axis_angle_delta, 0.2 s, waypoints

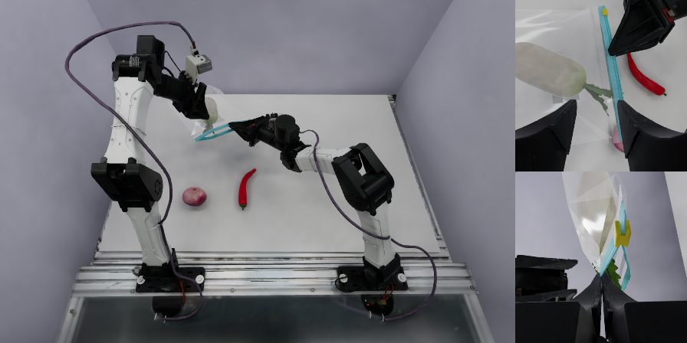R 445 118 200, 57 82 -4, -30 16 -94, 2. L 431 202 280, 34 -66 -67, -81 -57 14, 45. Camera -117 43 856, 50 0 -86, -1 -100 0

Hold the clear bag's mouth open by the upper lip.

right position: 0.1 -0.1 -0.3; rotation: -0.21 0.97 0.07 0.7; gripper: 0.0
left gripper: 4.5
